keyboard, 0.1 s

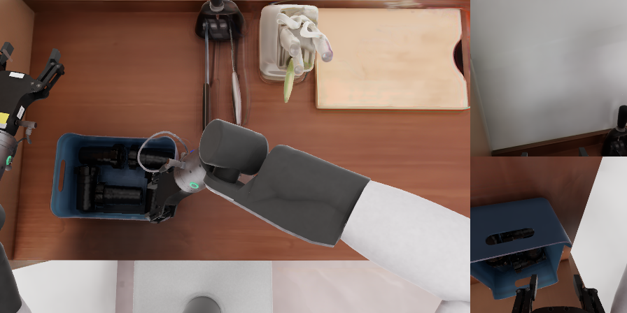R -148 694 30, -59 77 -22, 0 -28 -96, 49. L -319 561 250, 16 23 96, 99 0 -17, 70. Camera 849, 0 99 16, 100 0 0

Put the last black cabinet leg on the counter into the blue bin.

R> d21 r3 s4 x1
